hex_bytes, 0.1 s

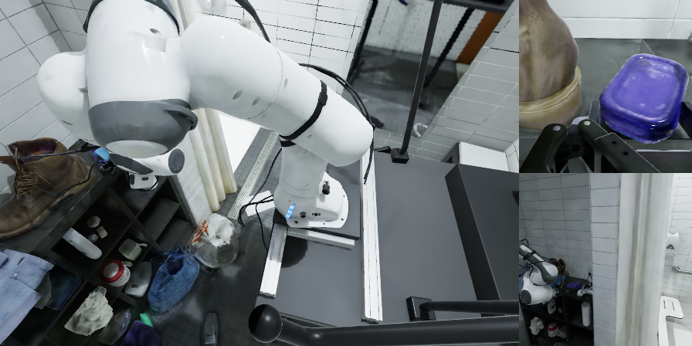R -509 676 581, -85 38 37, 39 0 92, 76. Camera 997, 0 80 61, 100 0 0

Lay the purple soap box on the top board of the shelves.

7E37FD80A800800800961
